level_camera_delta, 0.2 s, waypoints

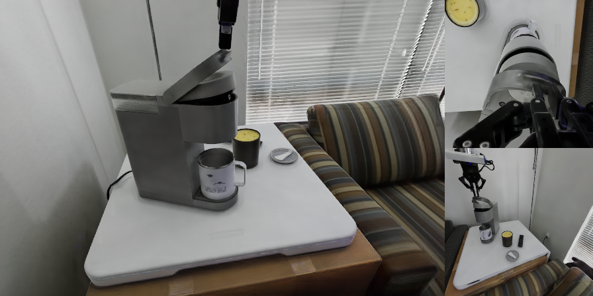R 3 48 463, -10 100 -1, 5 0 -100, 14. Camera 434, -2 51 86, 100 4 0

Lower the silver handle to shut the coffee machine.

R517522494500498499501
